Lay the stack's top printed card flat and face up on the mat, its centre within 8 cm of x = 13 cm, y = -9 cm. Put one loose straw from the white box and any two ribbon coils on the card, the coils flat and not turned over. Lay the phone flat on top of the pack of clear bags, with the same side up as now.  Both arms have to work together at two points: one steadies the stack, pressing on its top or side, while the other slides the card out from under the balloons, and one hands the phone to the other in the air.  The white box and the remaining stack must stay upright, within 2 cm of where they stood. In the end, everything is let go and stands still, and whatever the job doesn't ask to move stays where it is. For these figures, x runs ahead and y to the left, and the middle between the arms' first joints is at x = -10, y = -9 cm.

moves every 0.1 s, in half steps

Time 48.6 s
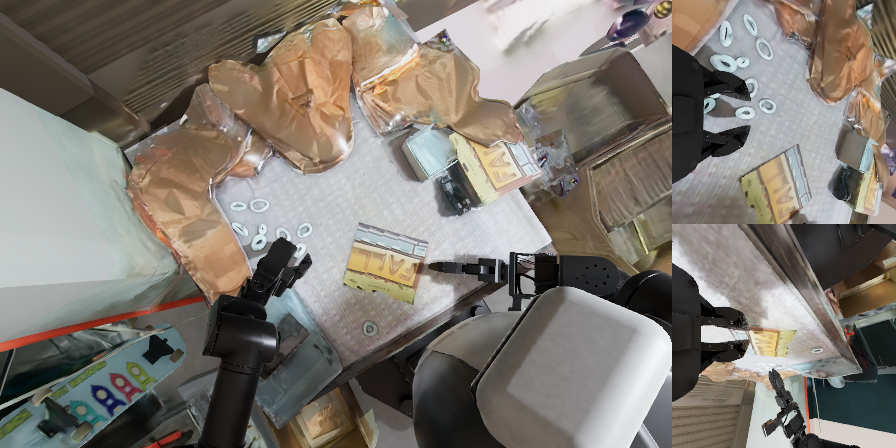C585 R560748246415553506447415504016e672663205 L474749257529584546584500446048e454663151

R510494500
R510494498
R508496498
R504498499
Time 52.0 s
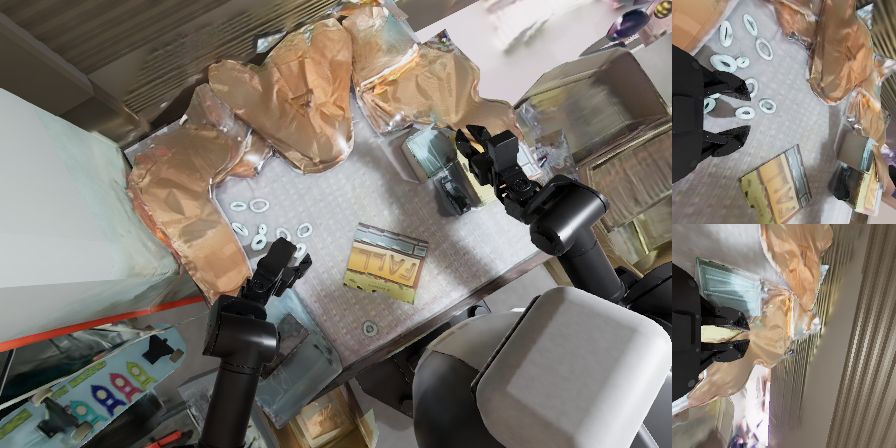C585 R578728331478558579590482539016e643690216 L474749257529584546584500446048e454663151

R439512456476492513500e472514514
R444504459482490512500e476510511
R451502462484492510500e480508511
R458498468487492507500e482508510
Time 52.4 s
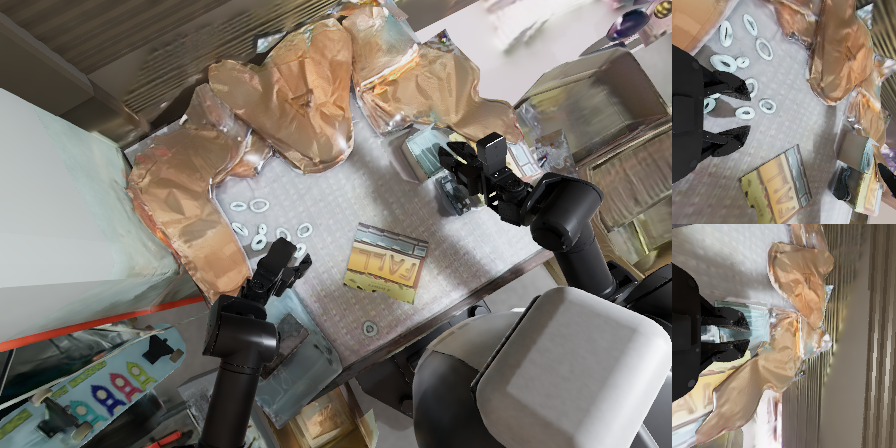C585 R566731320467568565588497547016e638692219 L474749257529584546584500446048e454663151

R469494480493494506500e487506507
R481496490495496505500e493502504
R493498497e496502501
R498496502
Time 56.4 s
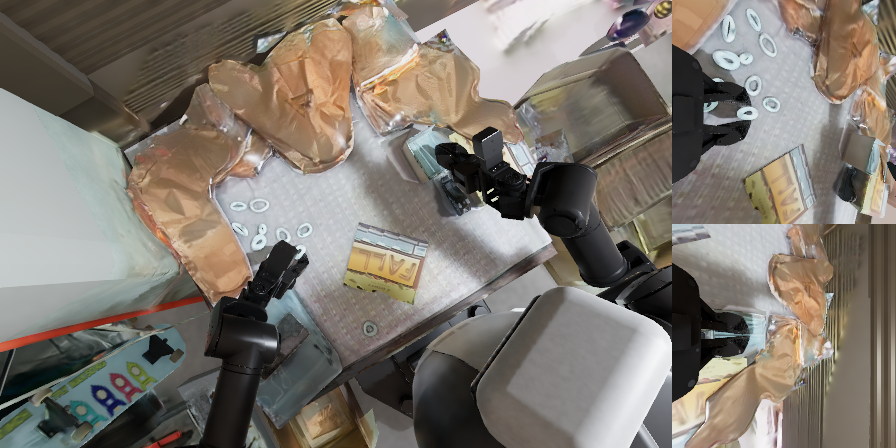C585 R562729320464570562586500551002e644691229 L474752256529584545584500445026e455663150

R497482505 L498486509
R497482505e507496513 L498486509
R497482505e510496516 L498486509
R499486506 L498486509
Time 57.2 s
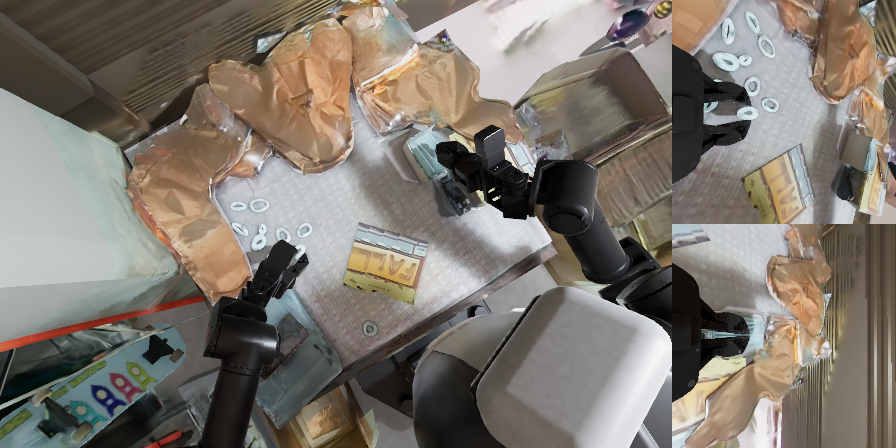C585 R562727320464570562586500551002e644690230 L474750256529584546584501445026e454663150

R499492504 L497494507
R499494504 L498496502
R498496502
hold
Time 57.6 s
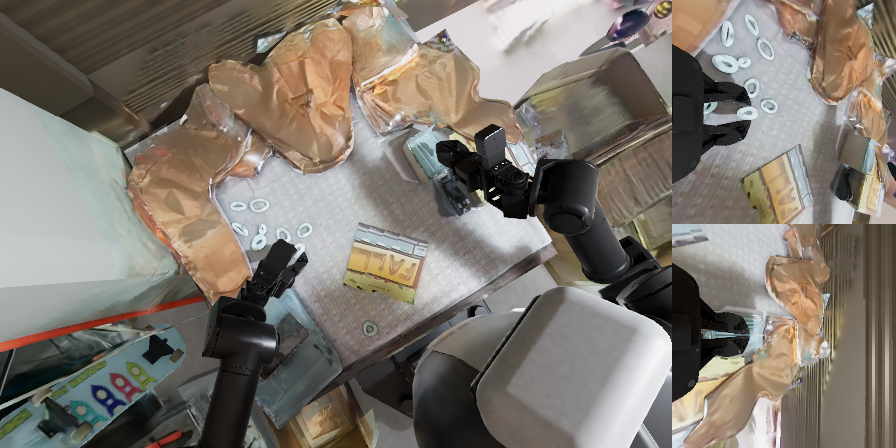C585 R562726320463569562586500551002e644690231 L474750257529584546584501445026e454663150

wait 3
L515502501e500502502
L547504500e501504506
L594510492500504498490e504508507
L633510481500510498490e506512509
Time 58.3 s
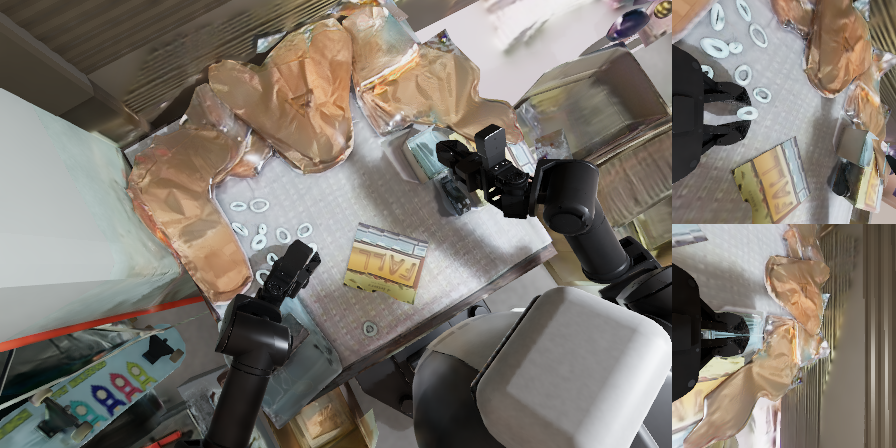C585 R562726320463569562586500551002e644690231 L485751256529584547583502445026e455663151

L650506465500510498490e506512509
L652498454500510498490e504510509
L637496445498512498490e504510509
L610492449498512498490e504510509
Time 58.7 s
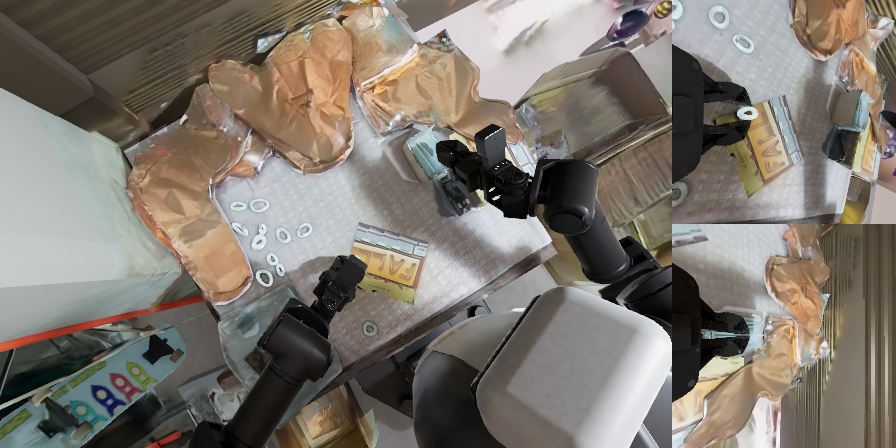C585 R562726320463569562586500551002e644690231 L512750248532584545580501440026e455665153

L568494465498508498490e503506505
L529498483e501502504
L505500497
hold
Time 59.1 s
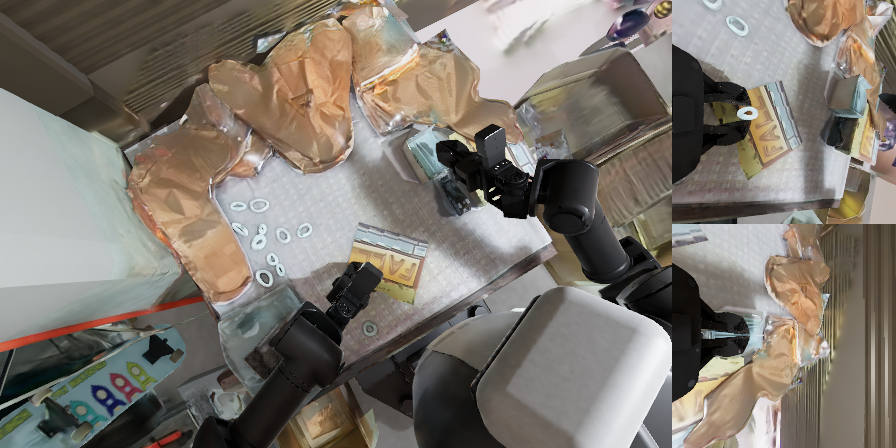C585 R562726320463569562586500551002e644690231 L518749245533584543579501438026e456666153

hold
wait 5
L502510500
L502518500
L502520500
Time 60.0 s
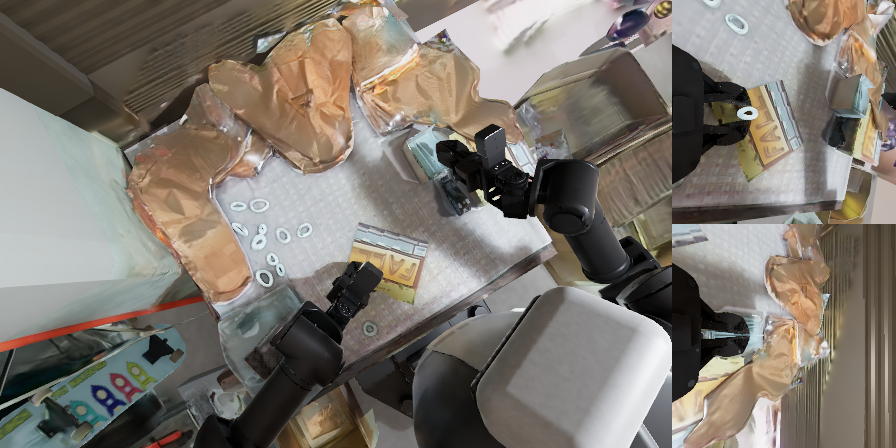C585 R562726320463569562586500551002e644690231 L518751245533584543578501438026e456666153

L502520498
L502518498
L502516498
L502508498500500500516
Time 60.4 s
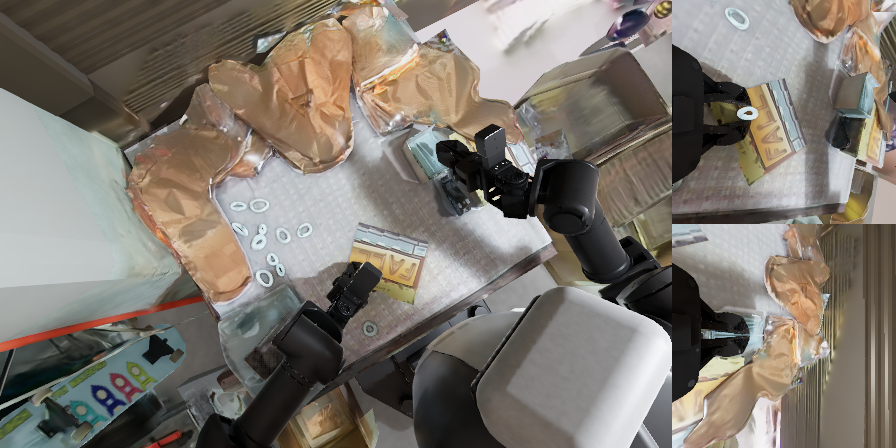C585 R562726320463569562586500551002e644690231 L518754245533584543578501438026e457667153

L502504498500500500516
L502502500500500500513
L500500500500500500505
hold
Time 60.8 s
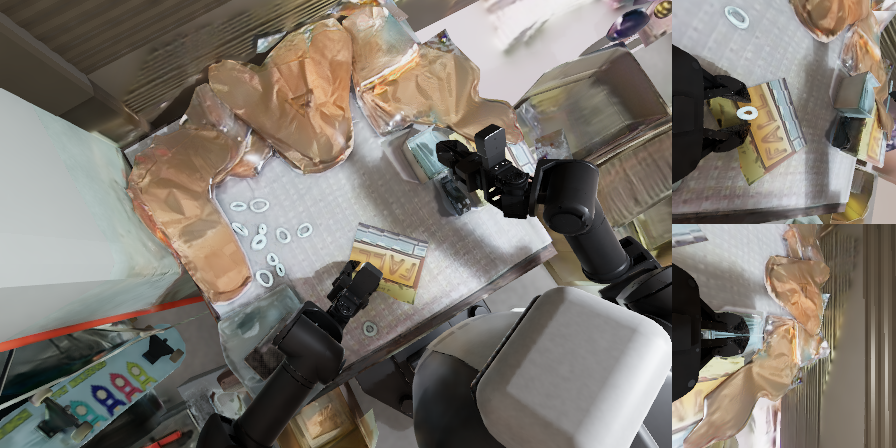C585 R562726320463569562586500551002e644690231 L518754245533584543578501438040e457667153

hold
hold
L500488500500500500514
L500476500500500500514
L499468504502500500511
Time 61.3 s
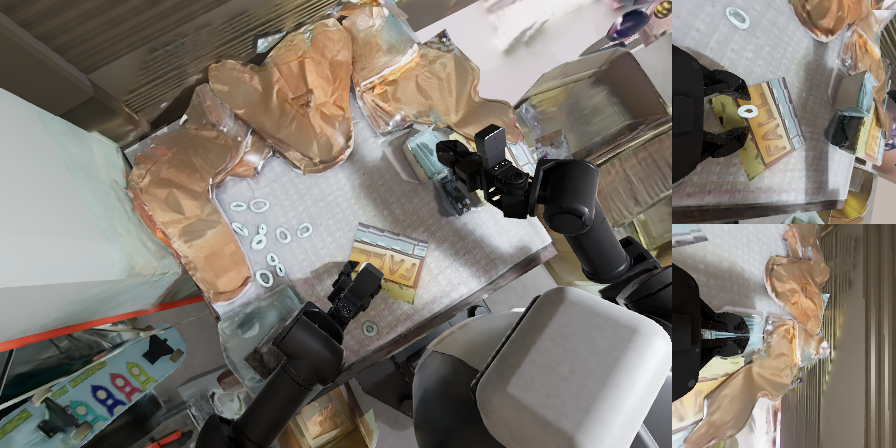C585 R562726320463569562586500551002e644690231 L519752244534584542578500438051e456667153

L495466507
L495478505
L497490507
L498498502
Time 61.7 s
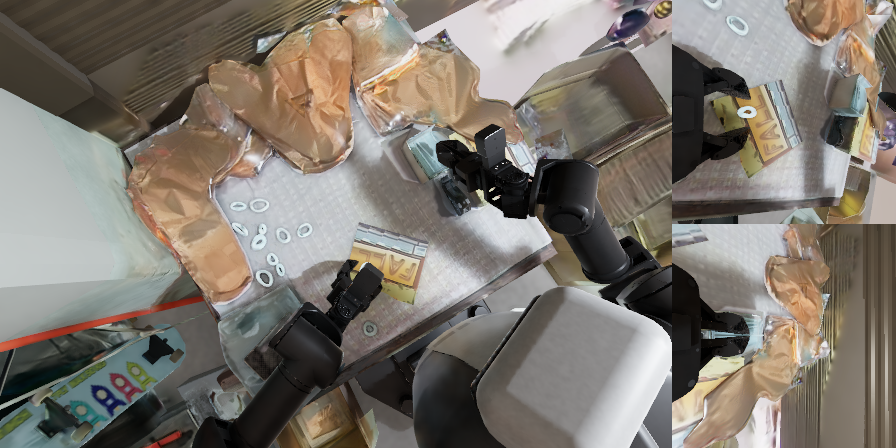C585 R562726320463569562586500551002e644690231 L518749244534584543578500438054e455665153

L498498502
L498498502
L498498502
L498498502
L500498502
hold
L495500507e499502504
L485506524502500498500e497500513
L469512546503504497500e495498522
L449518558502506498500e490496531
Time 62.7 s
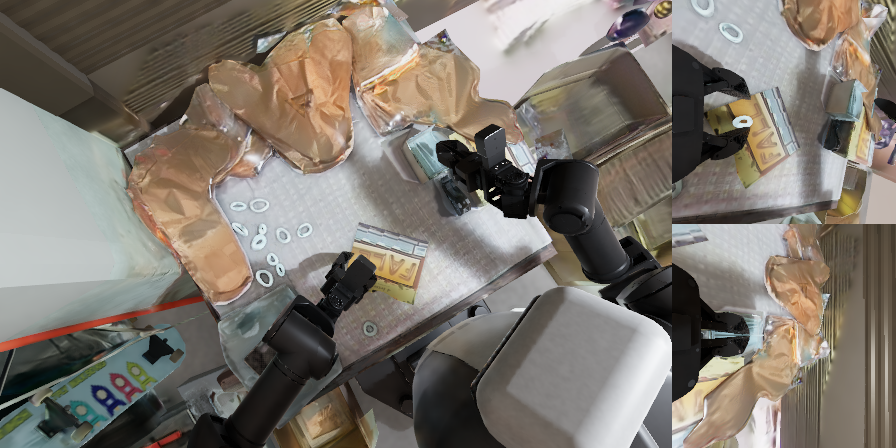C585 R562726320463569562586500551002e644690231 L514750251536582544577500436054e454665156

L435516568501510496500e488492539
L420512573503514497500e485486542
L409510569504516501500e485484544
L402506558501518504500e486482546
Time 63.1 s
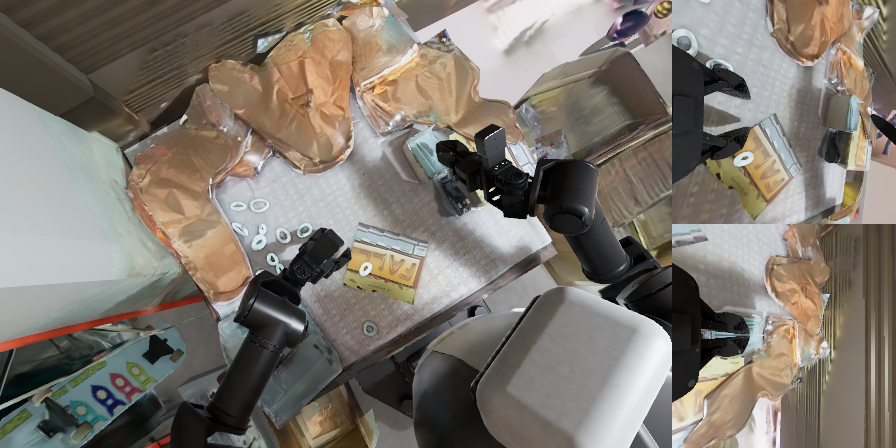C585 R562726320463569562586500551002e644690231 L499751265543580541569500427054e452662164

L401500544497518505500e485478544
L403494534497518507500e486478540
L413494521496516509500e489480533
L432496509495512507500e493484524
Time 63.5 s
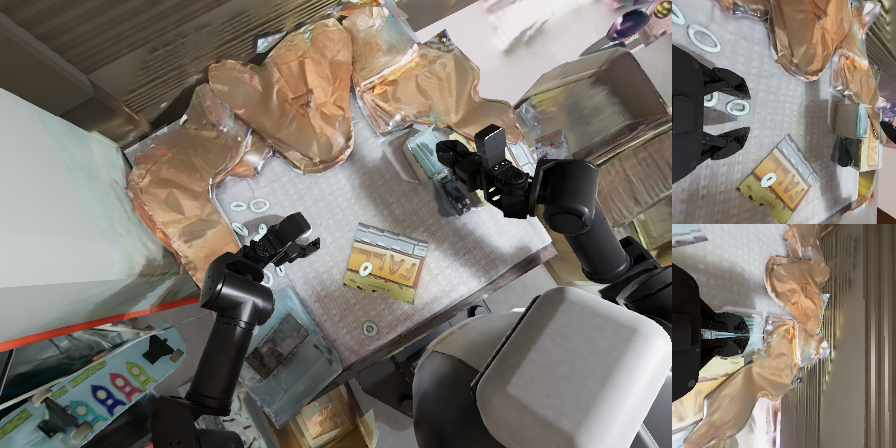C585 R562726320463569562586500551002e644690231 L481749271545583534559501419054e449658171

L460496505497508503500e495490515
L484502500e499496506
L498504498
L503506495
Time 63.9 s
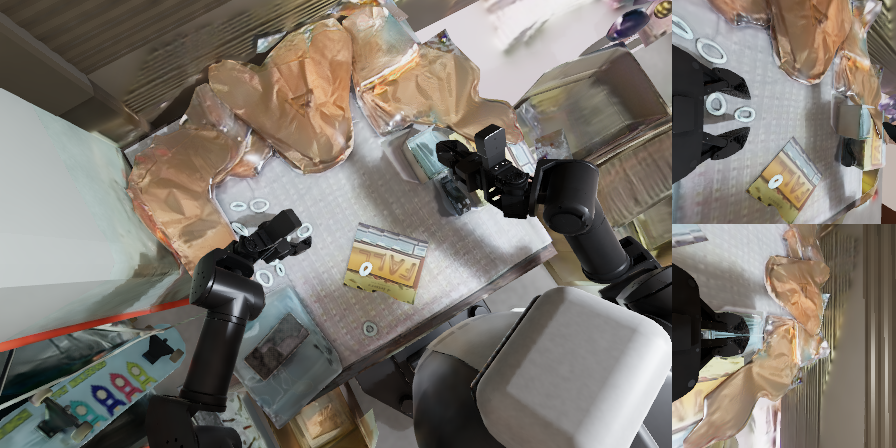C585 R562726320463569562586500551002e644690231 L477749271545584532557501418054e449657173

L501506496
L501504496
L502504498
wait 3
R493502495500496500499e503498503
R471510482500490500499e508496507
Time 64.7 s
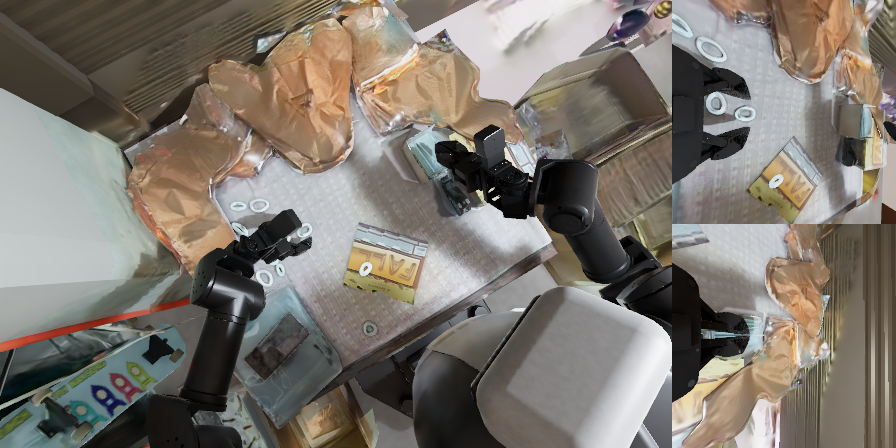C585 R560727320462569562585500552002e645690231 L478749271545584531557501418054e449657173

R446522461502482500499e510494510
R425536430502470498499e517492511
R415548400501462496499e521488514
R412558372501458496499e526486515
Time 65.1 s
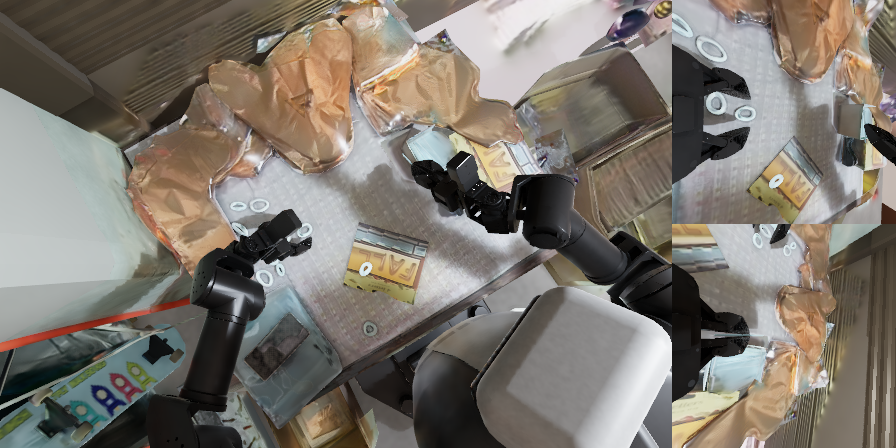C585 R545733305450567554572498569002e649688234 L478749271545584531557501418054e449657173

R417564348500454498499e527484512
R434566328498450498499e529482512
R456566319495452497499e529480512
R475558321493456497499e525482511
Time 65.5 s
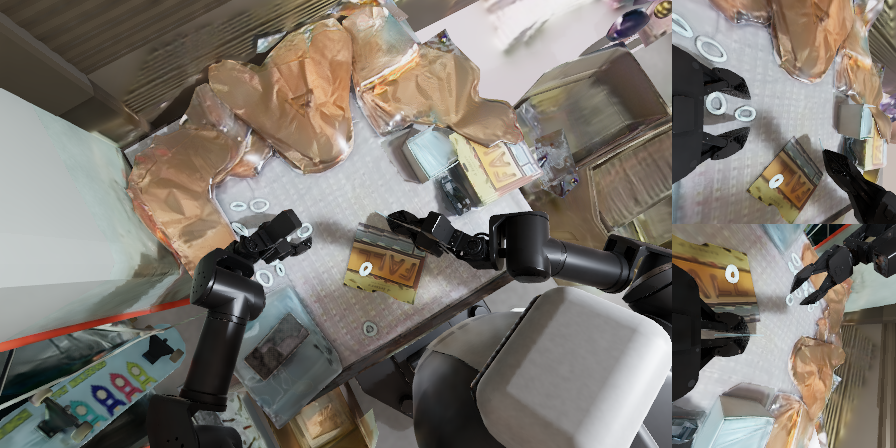C585 R532744273435568535545498589002e654684237 L478749271545584531557501418054e449657173

R491548340493460497499e522484507
R501534375495470497499e517488504
R505522421498482498499e511492502
R503510467498492500499e504496501
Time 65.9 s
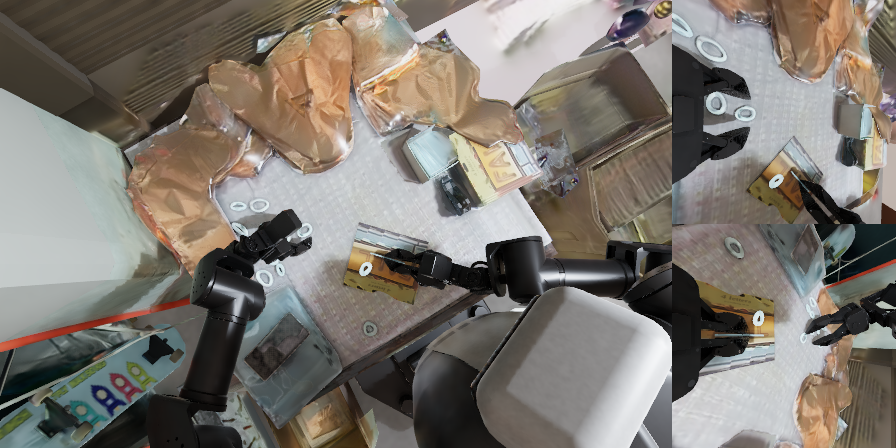C585 R531749251430569521528500596002e657682238 L478749271545584531557501418054e449657173

R505506493
R504504499
R504504499
R502504500
hold
